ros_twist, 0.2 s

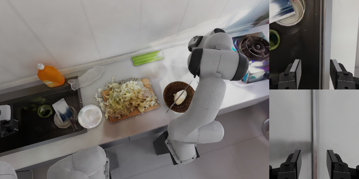R 472 -629 258, 0 0 -100, -4 -100 0, 32. L 270 560 520, 0 0 -100, -100 0 0, 36. Camera -44 32 1372, 36 -11 -93, -28 -96 0

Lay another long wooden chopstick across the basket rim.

right_twist: {linear: {x: 0.002, y: 0.000, z: 0.000}, angular: {x: 0.00, y: 0.00, z: 0.00}}
right_gripper: {position: 0.032}
left_twist: {linear: {x: 0.000, y: 0.000, z: 0.000}, angular: {x: 0.00, y: 0.00, z: 0.00}}
left_gripper: {position: 0.036}
